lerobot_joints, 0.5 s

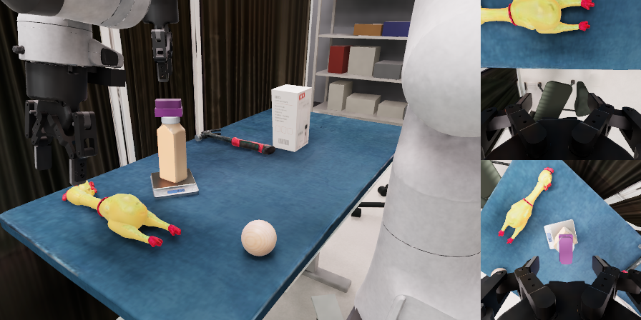R joints 6 33 37 -83 -20 109 -42, 574 142 271, 0 0 -100, 67 -74 0, 80. L joints 5 2 17 -137 15 141 52, 463 457 179, -1 18 -98, -100 -4 0, 85. Camera -26 668 390, 55 -74 -38, -80 -60 0
{"right_j1.pos": 6.3, "right_j2.pos": 32.9, "right_j3.pos": 36.8, "right_j4.pos": -82.7, "right_j5.pos": -19.9, "right_j6.pos": 108.8, "right_j7.pos": -42.1, "right_grip.pos": 94, "left_j1.pos": 4.6, "left_j2.pos": 1.9, "left_j3.pos": 16.7, "left_j4.pos": -137.3, "left_j5.pos": 15.4, "left_j6.pos": 141.4, "left_j7.pos": 52.0, "left_grip.pos": 100}

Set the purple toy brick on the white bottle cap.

{"right_j1.pos": 6.6, "right_j2.pos": 33.1, "right_j3.pos": 36.4, "right_j4.pos": -82.1, "right_j5.pos": -19.7, "right_j6.pos": 108.6, "right_j7.pos": -42.8, "right_grip.pos": 95, "left_j1.pos": 4.6, "left_j2.pos": 1.9, "left_j3.pos": 16.7, "left_j4.pos": -137.3, "left_j5.pos": 15.4, "left_j6.pos": 141.4, "left_j7.pos": 52.0, "left_grip.pos": 100}
